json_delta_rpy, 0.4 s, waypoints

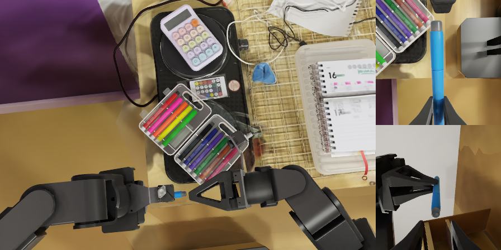R 404 44 198, 0 97 -26, 0 -26 -97, 29. L 410 144 182, 0 -38 -92, -100 1 0, 11. Camera 385 66 899, 21 -3 -98, -12 -99 0

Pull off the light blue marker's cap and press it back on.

{"right": {"position": {"x": 4.1, "y": 5.2, "z": -0.3}, "rotation": {"roll": 0.1, "pitch": 0.2, "yaw": -0.1}, "grip": 0.30}, "left": {"position": {"x": -0.5, "y": -0.4, "z": 0.2}, "grip": 0.05}}
